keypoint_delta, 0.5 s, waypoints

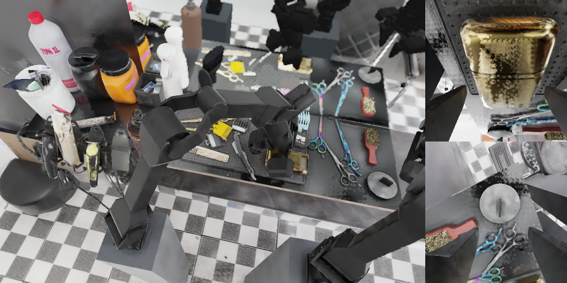R 474 584 291, 0 100 0, -60 0 -80, 51. L 221 667 357, 43 90 -11, 25 0 97, 79. Camera 709, 1 85 52, 100 -1 0

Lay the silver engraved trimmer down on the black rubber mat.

R500500500498500496503500504 L390411533487499527416538554
